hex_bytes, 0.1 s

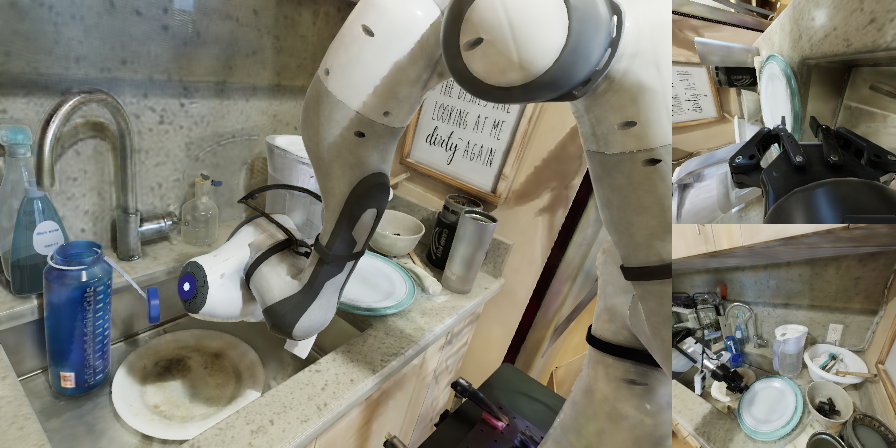R 60 480 699, 57 44 69, -28 90 -34, 45. Camera 661, 7 41 91, 99 -17 0

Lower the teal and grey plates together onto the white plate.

7FD7F98068008008007B3
